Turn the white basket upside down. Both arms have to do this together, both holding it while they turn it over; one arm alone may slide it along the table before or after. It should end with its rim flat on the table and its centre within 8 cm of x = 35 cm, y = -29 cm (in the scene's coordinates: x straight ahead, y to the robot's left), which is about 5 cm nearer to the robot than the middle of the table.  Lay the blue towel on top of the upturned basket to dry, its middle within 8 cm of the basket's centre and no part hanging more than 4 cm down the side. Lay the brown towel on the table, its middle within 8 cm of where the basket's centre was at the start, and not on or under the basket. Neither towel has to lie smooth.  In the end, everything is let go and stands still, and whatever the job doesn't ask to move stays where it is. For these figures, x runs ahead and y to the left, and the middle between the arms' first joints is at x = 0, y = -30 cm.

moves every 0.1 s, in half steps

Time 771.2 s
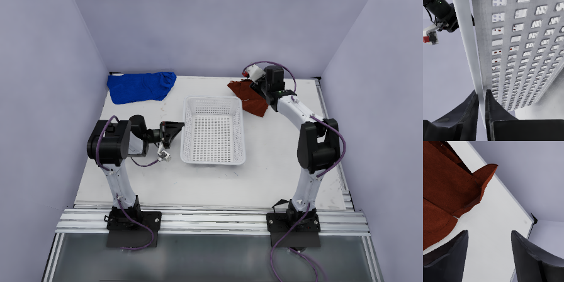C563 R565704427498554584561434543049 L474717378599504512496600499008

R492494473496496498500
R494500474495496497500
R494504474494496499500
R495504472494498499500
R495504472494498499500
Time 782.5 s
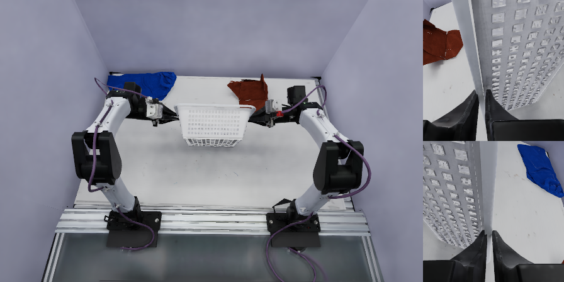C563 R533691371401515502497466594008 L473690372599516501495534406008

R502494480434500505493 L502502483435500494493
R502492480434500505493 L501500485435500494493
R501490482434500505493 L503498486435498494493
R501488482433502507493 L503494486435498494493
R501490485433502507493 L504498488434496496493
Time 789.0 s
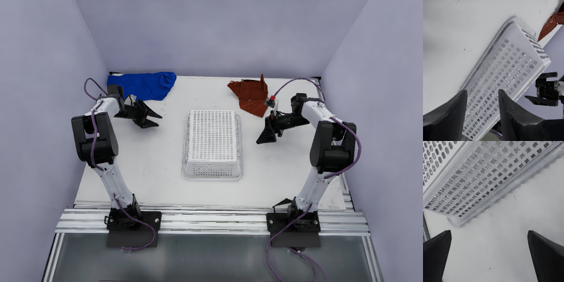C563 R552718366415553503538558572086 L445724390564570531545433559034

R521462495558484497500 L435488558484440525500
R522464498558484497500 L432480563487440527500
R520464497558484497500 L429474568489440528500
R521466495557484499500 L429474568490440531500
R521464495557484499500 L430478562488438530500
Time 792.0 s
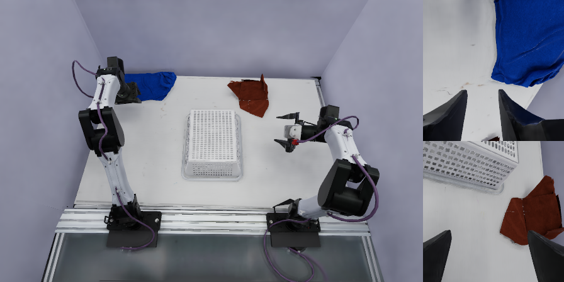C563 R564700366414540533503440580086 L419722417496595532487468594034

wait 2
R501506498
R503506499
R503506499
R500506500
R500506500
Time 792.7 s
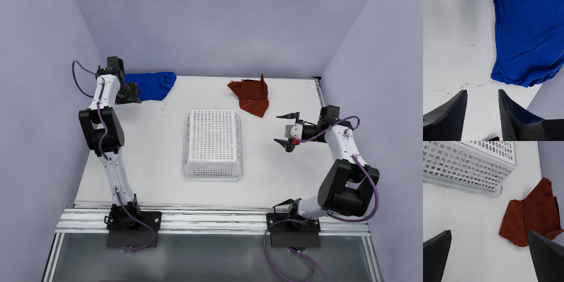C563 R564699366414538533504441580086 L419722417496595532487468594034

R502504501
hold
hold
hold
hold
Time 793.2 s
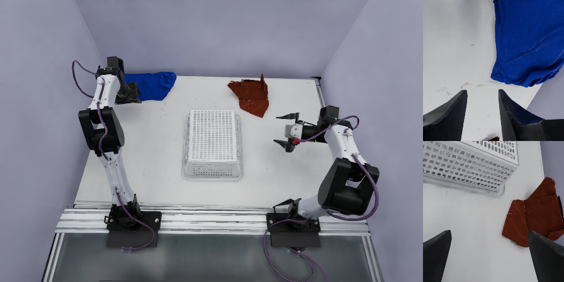C563 R564700366413538532505442581086 L419722417496595532487468594034

R501498503
R501498503 L499514511
R501498503 L497530523502502501500
R501498503 L492552539502504501500
R501498503 L489570549502506501500
L490558547502506501500
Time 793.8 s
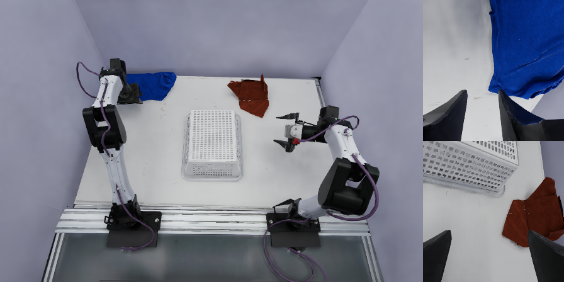C563 R564700366413538532505442582086 L418730422496595530487470594034

L492552544504506502500
L492546539506506501500
L493538535506506501500
L494536533506506501500
L495524529506504501500
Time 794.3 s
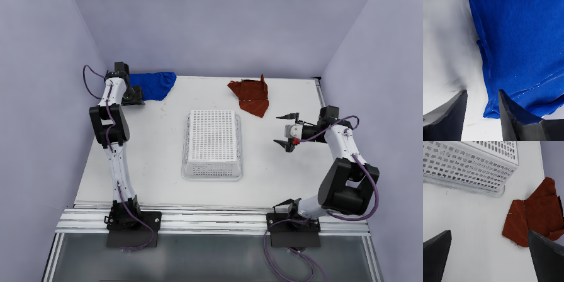C563 R564700366413538532505442582086 L417740428496595530488470595034

L496512525506504501500
L496508516
L497508510
L498508504502504501490
L499508502500504500490
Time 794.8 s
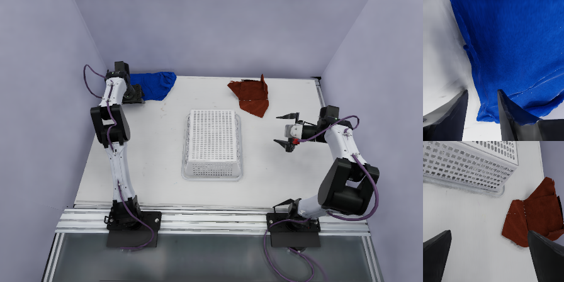C563 R564700366413538532505442581086 L417741430496595532489468594029

L498508499500504500482
L498506499502504501489
L498506499502504501478
L498508495500502500483
L497508494497502501489
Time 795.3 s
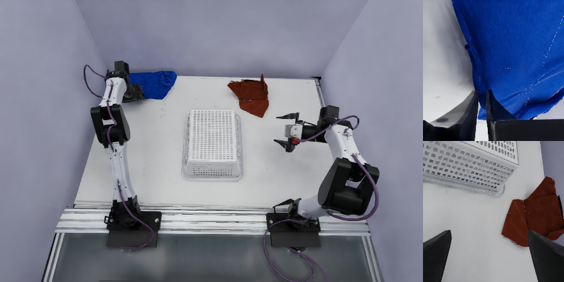C563 R564700366414539532504442581086 L417740431497594534489466594009

L499510490497502501492
L499510490497502501492
L499510490497502501492
L499508490
L499508490
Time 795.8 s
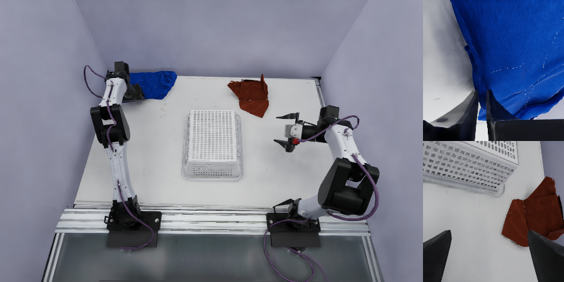C563 R564700366414539532504442581086 L417741431498594535490465593009

L500492484499502502492
L501476478502504501492
L501448469509506500492
L500420466515508501492
L502396471522510501492
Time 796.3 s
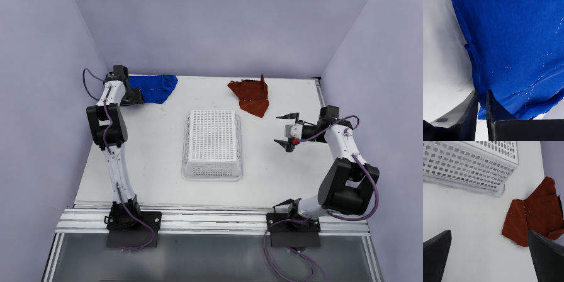C563 R564700366414539532504442581086 L418740423498594533493467594009

L500370487531510501492
L499348506543510500492
L501338510547510501492
L502362517541508500492
R500498504498504499463 L505368516541508500492
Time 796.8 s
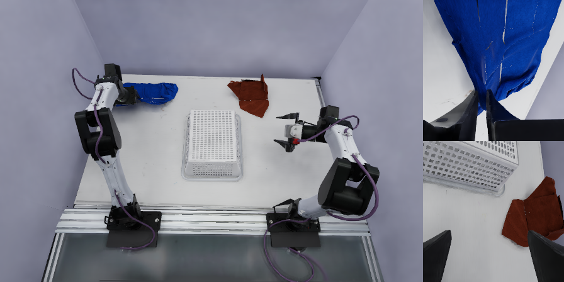C563 R564700366414539532504442581082 L417724417499590544498456590009

R500498509497506501463 L507370513540510497492
R500500513496510500473 L507366499540510497492
R501502512495510502500 L506372506538508498492
R497508519489516503500 L508360507542510498492
R494512524485522506500 L513358505542514498492
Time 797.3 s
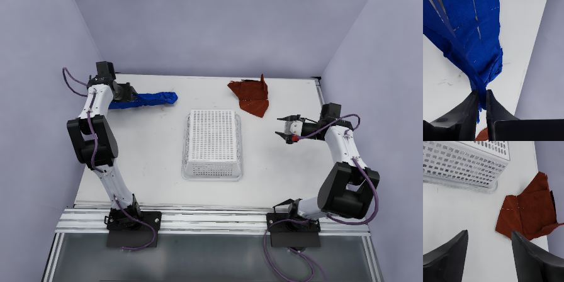C563 R565698368415539536507441580050 L418712414501585553501447585009

R493518530480526507500 L518358496540516497492
R496516525483522507500 L514378503536514497492
R499516531483526507500 L528376499535518494492
R500516534480530507500 L541380492533526493492
R498518538480534507500 L552380485532530492492
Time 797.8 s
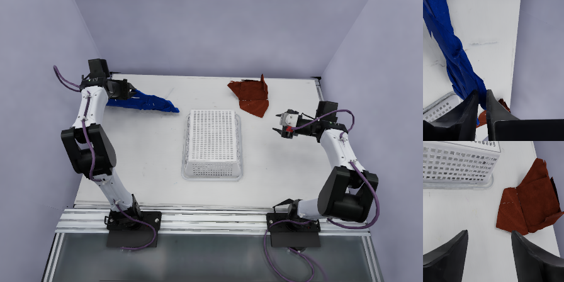C563 R563699374420540545521449583050 L421699410508578562508438578009

R497514544480536507500 L560374478530534491492
R500512546480538507500 L570372472528538490492
R500512546481540510500 L576376468525540491492
R502514547481540510500 L579372468526542489492
R503516549479542509500 L583362468530544491492
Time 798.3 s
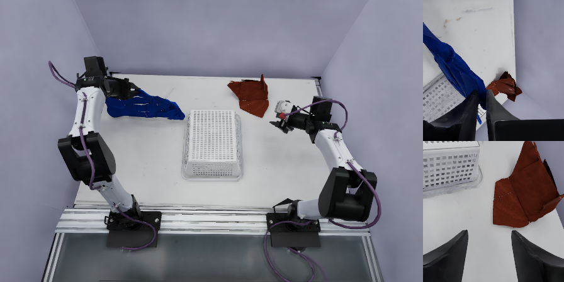C563 R562698381428543555538458582050 L429689403522575562519434573009

R502518538485532508500 L568372480530536491492
R504520539483532507500 L569370478532534492492
R505516546485532508500 L571370475531536489492
R503512554485536508500 L579364468531540489492
R504506548490528506500 L568374475530534491492
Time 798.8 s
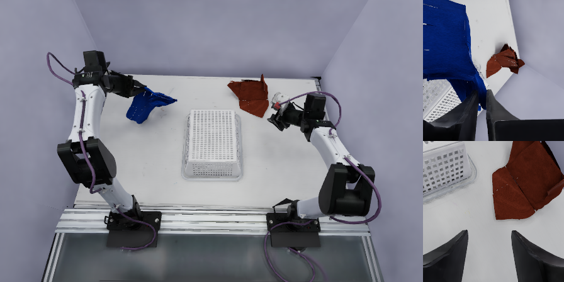C563 R561701385436547561552469579050 L438679399536571561529429565009

R503500549493530505500 L568374471530534491492
R505498550493532505500 L570374463528536490492
R503500558490536506500 L577366458529540488492
R501500562487538507500 L584360454530544487492
R501504564487540507475 L589368448528546486492
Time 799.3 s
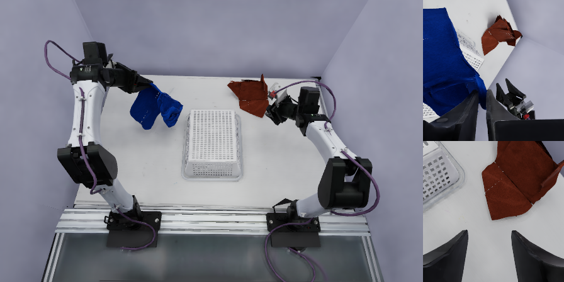C563 R561700392446551566565475572047 L447666394548565558538424553009

R501508566486542509475 L594382444524546486492
R500514564486542509482 L592398443521546486492
R498520567485542508500 L598416441517546486492
R497524569485542506500 L600430441515544485492
R493526571485542506500 L602444442512544486492
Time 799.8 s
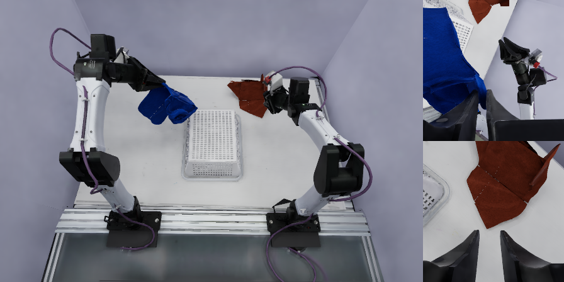C563 R559702402458556571578483560025 L462657385563561548546421539009

R497524551490534506500 L578450456512534486492
R498526549490534506500 L576450457512534486492
R499526552489534508500 L578448456514534487492
R493526567489538508500 L594448448512538486492
R493524555490530506500 L583446456513534484492
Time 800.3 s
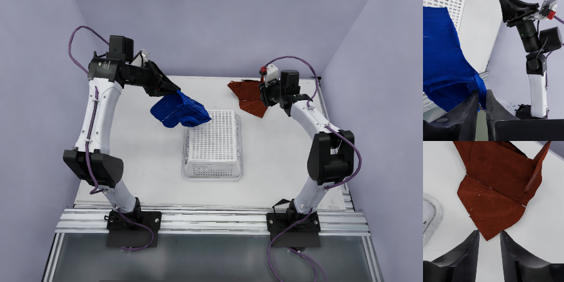C563 R557705410467560573587489549025 L474656378571560537551420532009

R491530550488532505500 L580446457513534484492
R494530549488534505500 L577450458511532483492
R492530561487538507500 L590450451511538483492
R494530549490530506500 L578452456511532483492
R497532544488530505500 L575448459511532483492
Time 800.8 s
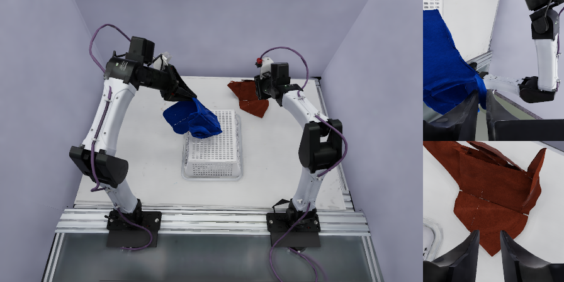C563 R555709420477566572594495535025 L489655369578558523554419521009

R499532536489528503500 L565450465510528485492
R496526541491528504500 L565450465510528485492
R493528537494526503500 L563452464509526484492
R495528529492522502500 L552454467507522483492
R498526524495520502500 L540452472507518483492
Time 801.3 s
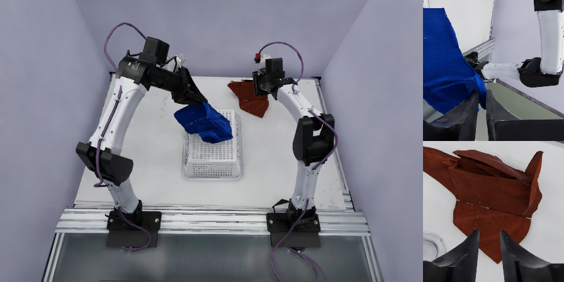C563 R553711425483569570597498525025 L497655365580558515556418515009

R499522522496518503500 L536452476509518484492
R499520522497516501500 L535452478509516484492
R497520523497514501500 L535452478509516484492
R497520523499514502500 L536452476507516483492
R498522521497514501500 L535452478507516483492
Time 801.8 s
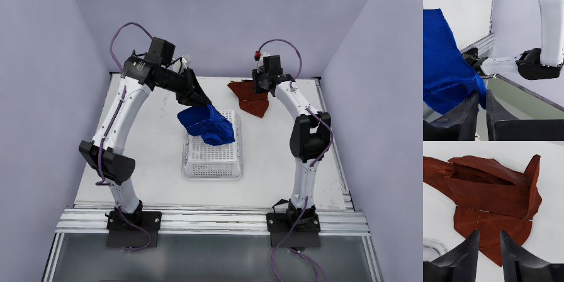C563 R553712427486571569598500519025 L500655363581557511556418512009

R498522520500512500500 L532452479507516483492
R498518520500510500500 L526454482507514483492
R500518513500510500500 L520454484507512483492
R500516513503508499500 L518452484506510485492
R499516515503508499500 L518452484506510485492
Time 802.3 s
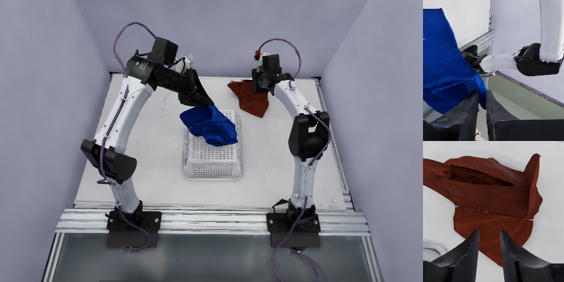C563 R553712428488572568598500517025 L502655363582557509556418511009

R499516515503508499500 L517454486508510486492
R497514514503506499500 L517460486508508486492
R498506512504504500500 L510474490503506490492
R500494513506502501500 L507484495501502494492
R501486512508502502500 L502488501
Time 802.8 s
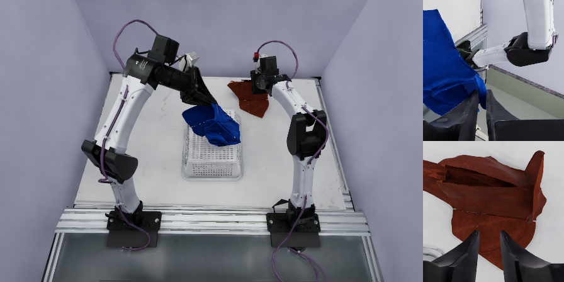C563 R553716429490573568599500514025 L504650361585552506552415507009

R501488507 L501492503
R501492503 L501494503
R501496498 L500494504
R502498496 L499496502
R502498496
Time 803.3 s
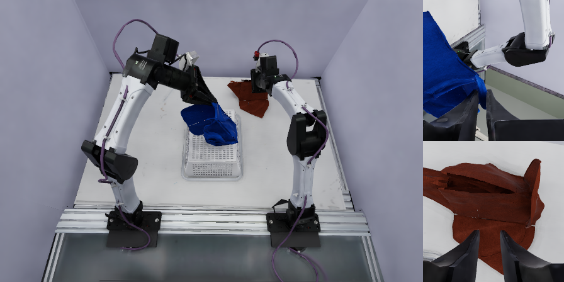C563 R553715430490571570599500514025 L504649361586551507551414506009

R503500495
R503500495
R503498495
R500500496
R500500496
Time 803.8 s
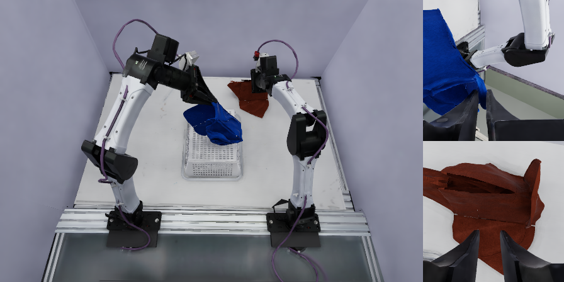C563 R553715430490571570599500514025 L504649361586551507551414507009

R500500496
R502500496
R502500496
R500498496
R499498497
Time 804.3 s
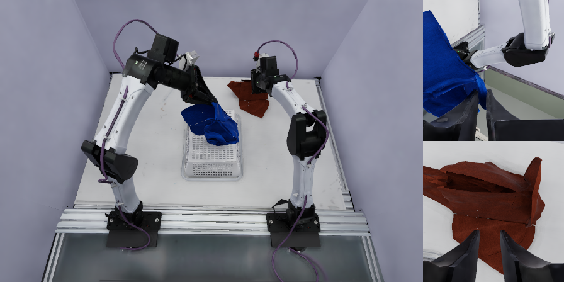C563 R553715430490571570599500514025 L504649361586551507551414507009

R499496497
R501494498
R501494498
R501494498
R498494499
